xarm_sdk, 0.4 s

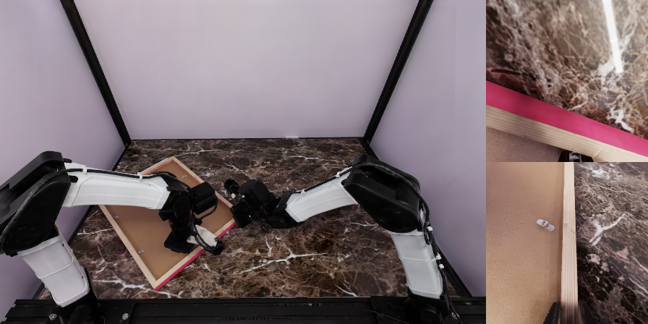R 314 50 25, 56 55 -62, 70 -71 1, 14. L 172 185 23, -2 3 -100, -95 31 3, 7. Camera -177 16 671, 75 1 -66, 0 -100 -1
right.set_servo_cartesian([314.5, 49.7, 25.1, 179.3, -51.7, 45.2])
right.set_gripper_position(131)
left.set_servo_cartesian([171.5, 185.4, 23.1, 178.5, 1.4, -107.9])
left.set_gripper_position(69)

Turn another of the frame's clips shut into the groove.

right.set_servo_cartesian([314.5, 49.5, 25.1, 179.1, -51.6, 45.3])
right.set_gripper_position(0)
left.set_servo_cartesian([171.2, 188.5, 20.1, 179.5, 2.3, -59.2])
left.set_gripper_position(45)
